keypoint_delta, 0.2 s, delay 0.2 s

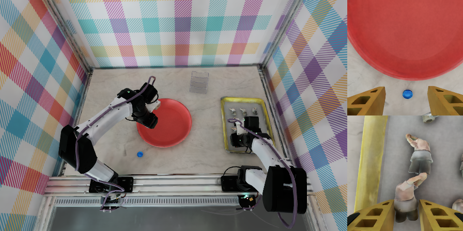R 303 913 385, -6 92 40, 99 2 10, 23. L -139 789 425, 9 99 14, 87 -1 -49, 43. Camera 946, -2 86 50, 100 2 0

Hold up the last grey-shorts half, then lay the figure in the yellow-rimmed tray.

R500510491527507485481506480 L499501500503499497496499501
